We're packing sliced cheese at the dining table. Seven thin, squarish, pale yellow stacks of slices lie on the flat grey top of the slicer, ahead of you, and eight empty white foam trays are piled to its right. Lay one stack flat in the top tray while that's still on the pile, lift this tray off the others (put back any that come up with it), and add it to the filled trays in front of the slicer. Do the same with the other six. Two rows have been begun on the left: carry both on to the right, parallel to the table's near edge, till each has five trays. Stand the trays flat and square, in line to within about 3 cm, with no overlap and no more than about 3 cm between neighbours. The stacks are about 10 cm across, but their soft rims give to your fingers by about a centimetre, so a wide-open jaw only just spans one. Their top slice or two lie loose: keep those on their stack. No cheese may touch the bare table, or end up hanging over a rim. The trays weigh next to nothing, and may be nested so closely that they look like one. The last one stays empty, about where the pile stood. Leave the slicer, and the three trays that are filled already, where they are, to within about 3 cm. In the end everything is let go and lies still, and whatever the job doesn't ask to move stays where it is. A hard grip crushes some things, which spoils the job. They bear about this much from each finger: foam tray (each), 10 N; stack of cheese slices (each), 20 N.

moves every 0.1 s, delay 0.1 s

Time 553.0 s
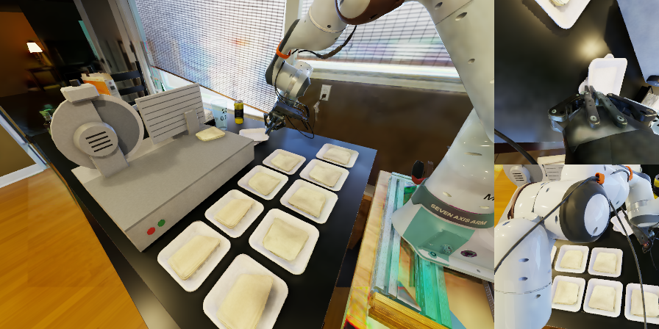C537 R522609461454589499411454501007e570482368

R494503509
R496503508
R498502506
R499501504
R501500502
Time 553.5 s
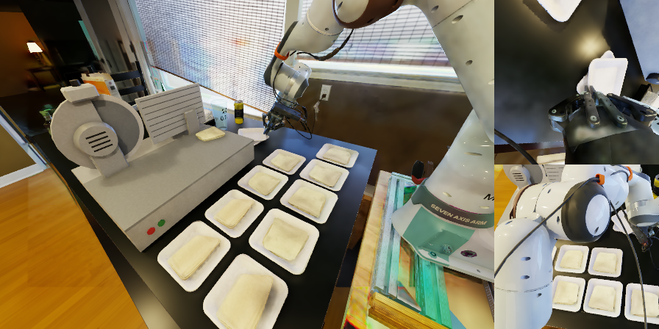C537 R521610463453588501412453500007e569483369

hold
hold
hold
hold
R500499498
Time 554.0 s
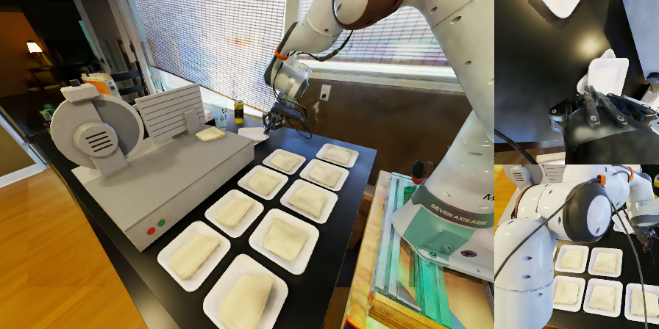C537 R521610464453588501412453500007e570484369

R500499498
R500499498
R500499498
R500499498
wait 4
R500498498500500501510
R501498498500500501510
R504492499500500500507
R507487499
R510475498
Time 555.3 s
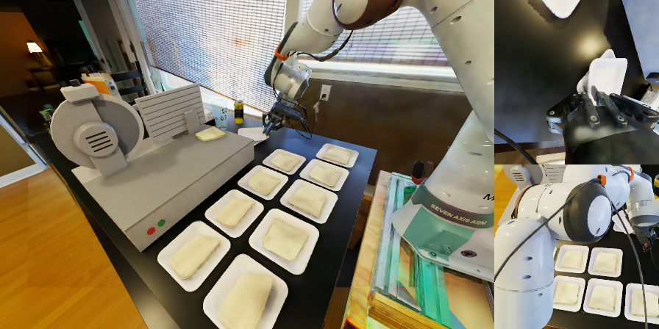C537 R521610464453588501412453500017e570482369

R514465497501498499500
R513447495503494497540
R511434493504490494540
R502424488506487492540
R494421484508485490540
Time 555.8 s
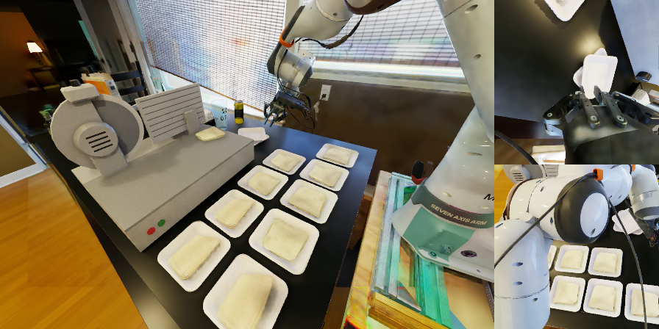C537 R524593466455589502411455489039e573476365

R481441476507487490540
R472463471506489491540
R467483468505490491530
R478496477504494492520
R478501481505495492511
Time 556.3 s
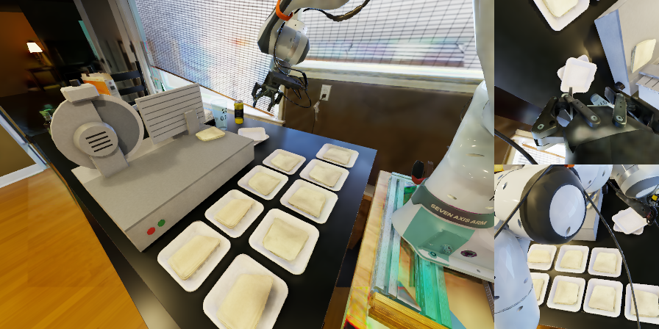C537 R513577459461592501412463471082e574468356

R476502484506495493500
R470501483508494493500
R475501487507496494500
R472501486507496493500
R470502486507496493500
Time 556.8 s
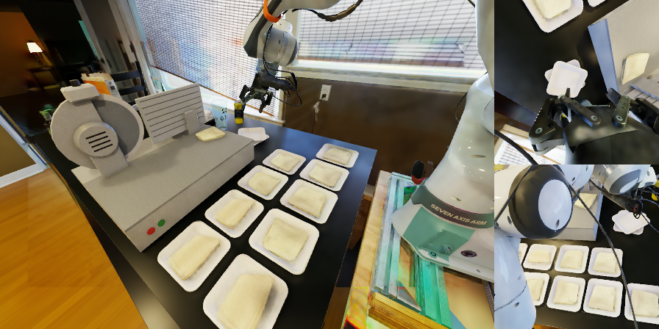C537 R501577450466594502414470460088e570468351

R465502486508495493500
R471502491507496494500
R467502492508496494500
R465503493509495493500
R459503491509495493500
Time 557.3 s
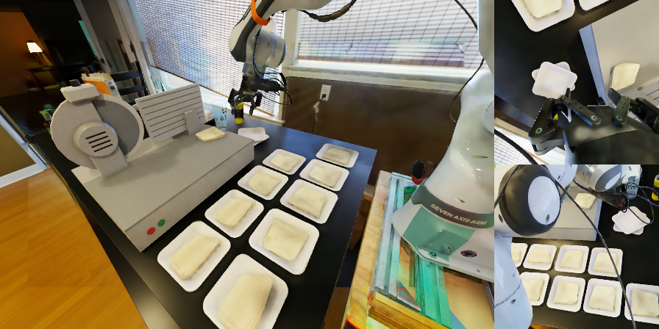C537 R490577442471596504417476450088e566468347

R465503495508496494500
R463503495508496494500
R462503495509495494500
R457502493510494494500
R463502495509496495500
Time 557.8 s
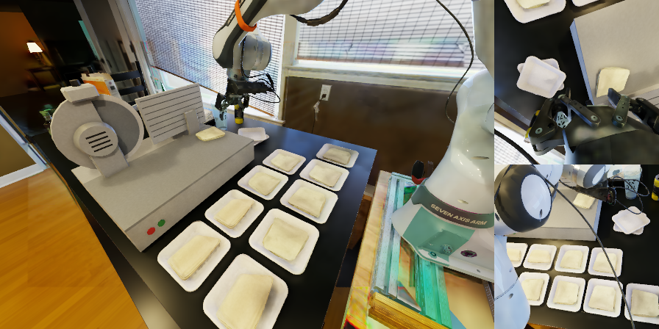C537 R477578435475597507421484441088e561471343

R462502494509496495500
R464502495508496495500
R465501496508496495500
R468501497508496495500
R473502498507497495500
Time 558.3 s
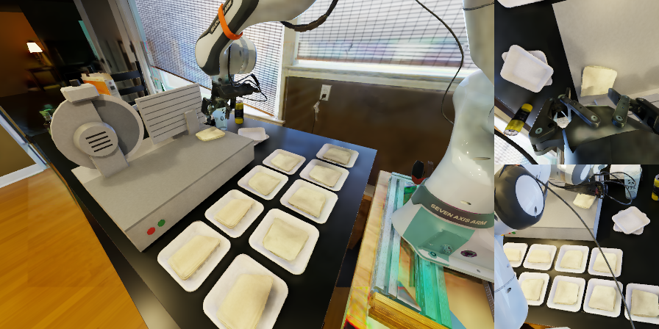C537 R466578430478597510425490435088e557475341

R478502499506498495500
R481501500505499496500
R484500501504500496500
R486500501504500496500
R487500501504500496500
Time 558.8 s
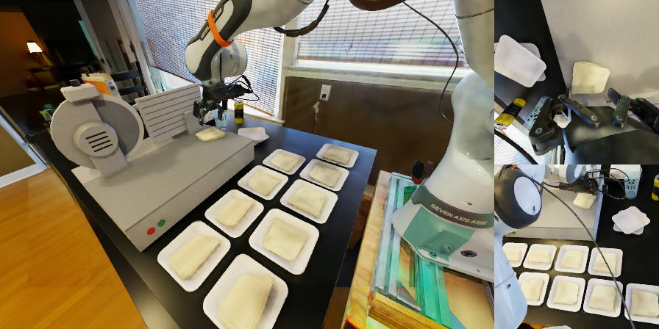C537 R459579427480597513428494431088e553478340

R487500501504500496500
R487500500504500496500
R489500501504501497500
R491500503504501497500
R494500504504502497500
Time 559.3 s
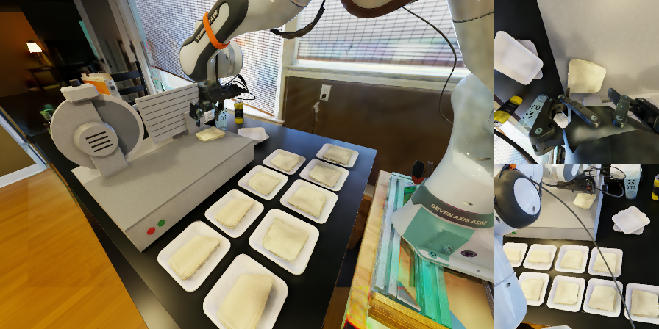C537 R456579426480597513430495429088e552479339

R495499505503502497500
R496499505503502498500
R496499504503502498500
R497500504503501498500
R497501502
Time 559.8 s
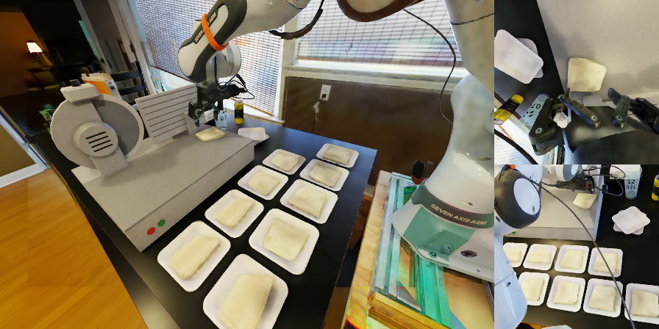C537 R456579426481597515429497430088e551480339

R498501501
hold
hold
hold
hold
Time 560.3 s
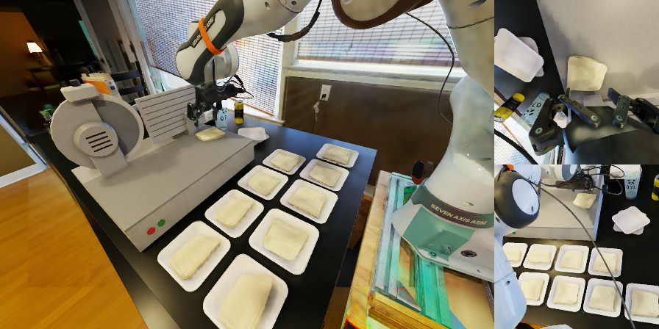C537 R455579427483597517429500430088e550482339

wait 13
R501507499499502500500
R501514499
R501515500
R501518501500504500500
R500519502501504501500
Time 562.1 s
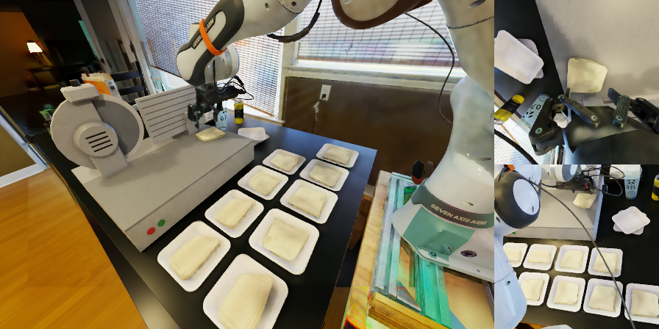C537 R456581426484597516428499430088e550482339

R499520503501504501500
R498519504501504502500
R497516505502504502500
R496515506502504503500
R495515506502503503500
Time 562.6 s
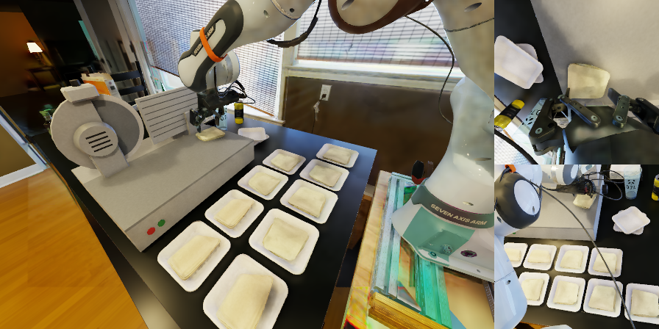C537 R457585426486598515427500432088e549483339

R495516505502503503500
R495514505502503503500
R495511505502503503500
R495509505502502503500
R495507505501502503500
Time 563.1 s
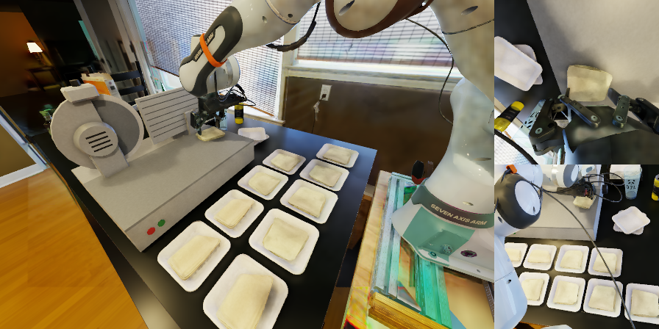C537 R457588426486598516426500432088e549484339

R495506505501502503500
R496506505501502502500
R497505504
R498503502
R498500501
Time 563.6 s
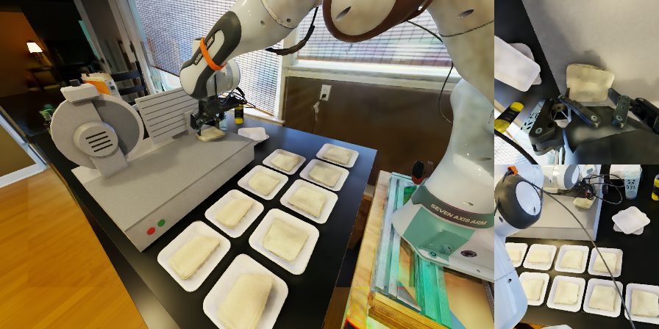C537 R456590427484597517425499434088e548485339

R498498501
R498498500
R498498500
R499498500
hold
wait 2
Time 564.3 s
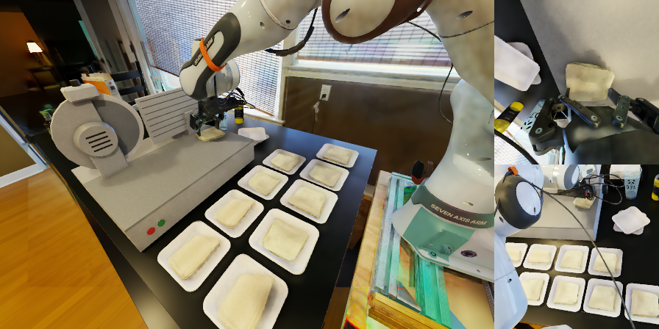C537 R455589427483597517425499434088e548486339

hold
R501502500
R501503500
R501505500
R501506500
R501507500
R501507500
R500507500
R500506501
R499505501
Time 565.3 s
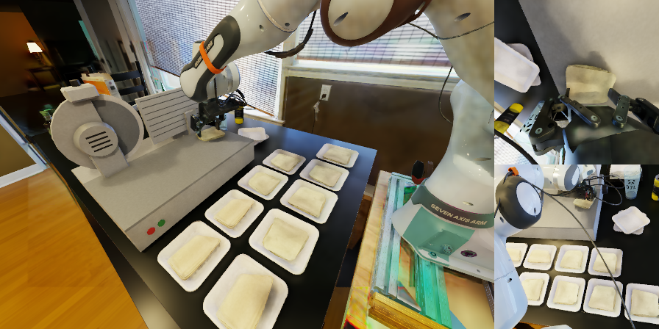C537 R456591427484597517425499434088e547486339

R499503501
R498502501
R498502501
R498502501
R498502501
R498501501
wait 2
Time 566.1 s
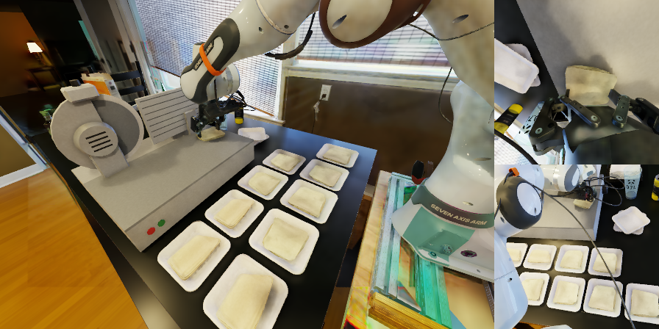C537 R456592427484597517425499434088e547487339

hold
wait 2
R501500500500499500495
R501500500500499500495
hold
hold
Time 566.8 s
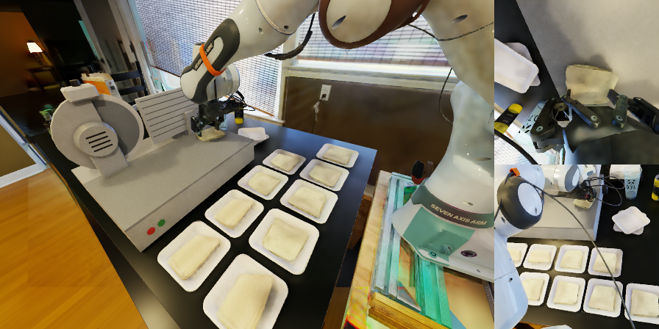C537 R456592427484597517425499434083e547487340

hold
hold
hold
hold
R501500499500500500505
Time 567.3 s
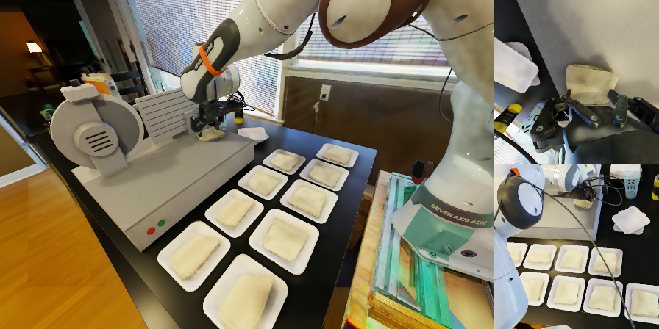C537 R455592427484597517425499433083e547487340

R501500499500500500505
hold
hold
R501500499500501500494
R501500499500501500494
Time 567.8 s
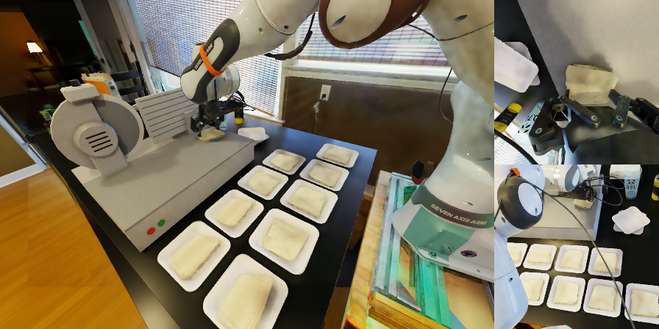C537 R455592427484597517426499433088e547487340

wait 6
R501498499
R501495499
R501488499
R501481499
R501466499
R501454499
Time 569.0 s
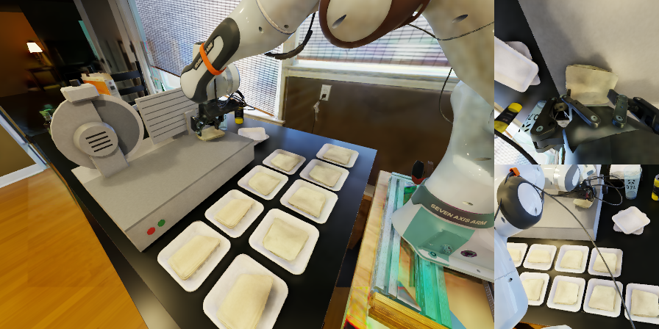C537 R455591428483597518425499433083e547486340

R503451497
R505453496
R506467496499500497500
R507480497499500496500
R507490498500500496500
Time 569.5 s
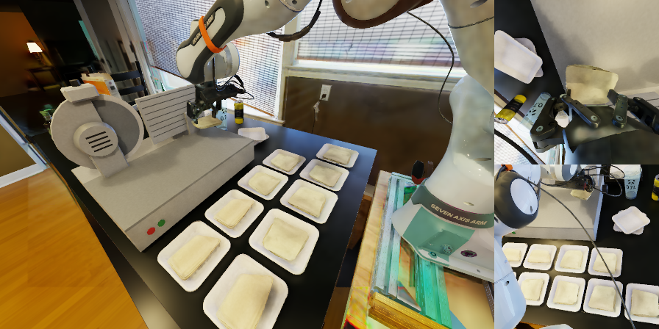C537 R454577427480596517425497434083e550481338

R506495499500500496500
R506495499500500496500
R506495500500500496500
R504494500500500497500
R502494500
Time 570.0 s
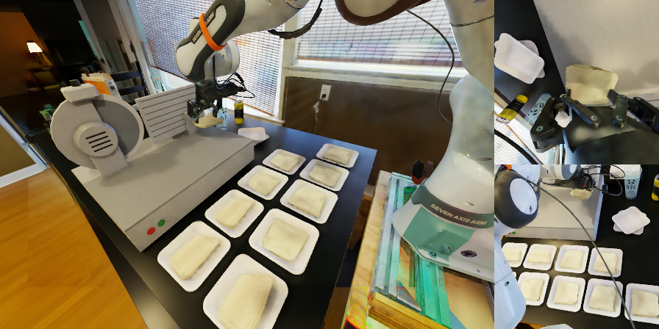C537 R455577427483597517425498433083e551480338

R500495500
R499497500
hold
hold
hold
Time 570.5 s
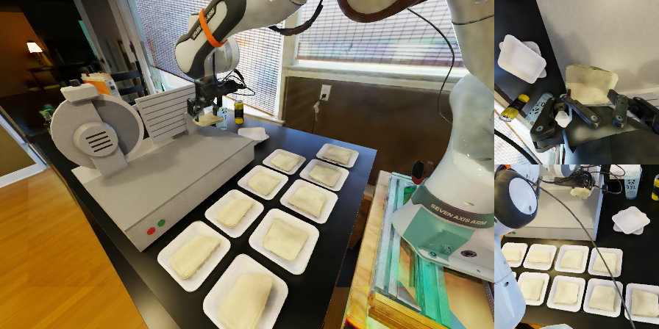C537 R456575427484597517425499433083e551480338

hold
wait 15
R525510529500512500500e500503508
R587532586500537500500e503509526
R585531583500535500500e504508526
R635544613500550500500e508511538
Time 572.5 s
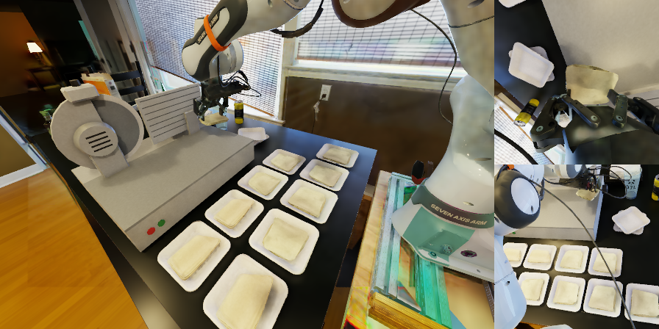C537 R471580442490597520412501452083e552482342

R598531575500536502500e507507526
R594527562501535502500e507506522
R553515531501522503500e504501509
R525507511501513503500
R505502499501506503500
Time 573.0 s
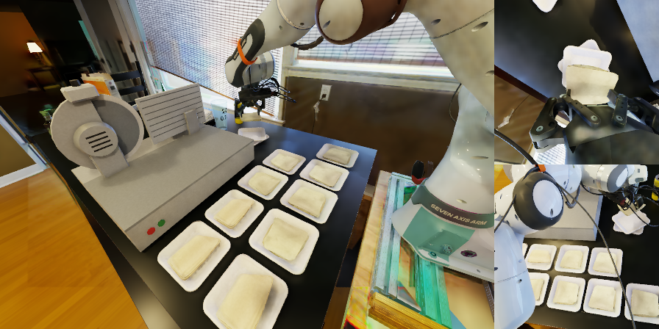C537 R504590467499598522401502489083e554485352

R498500495501503503500
R498500495501502503500
R500500497501502502500
R503500497
R504500498
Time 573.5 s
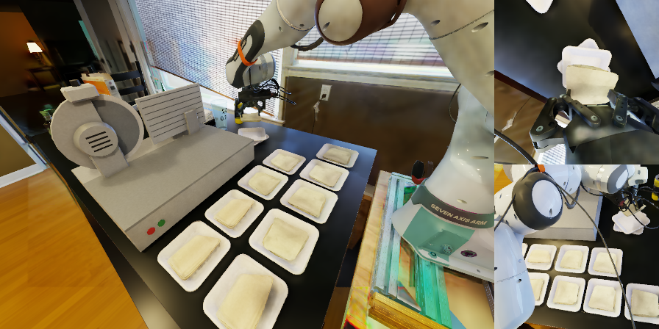C537 R503590466498597523400500491083e553485352

R502499498
R501499498
R500498498
R500498498
R500498498
R500498499
R500498499
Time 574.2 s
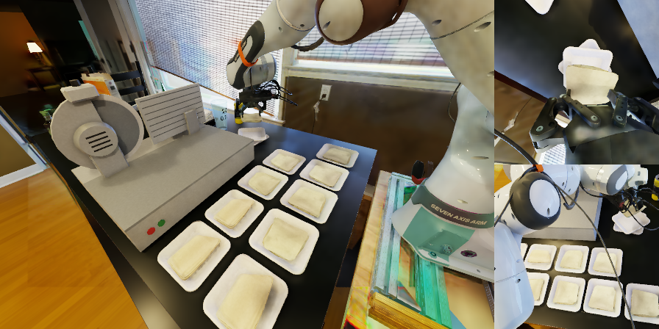C537 R503590466498597524400500492083e553485351

hold
hold
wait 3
R499510500
R499520500
R499532501
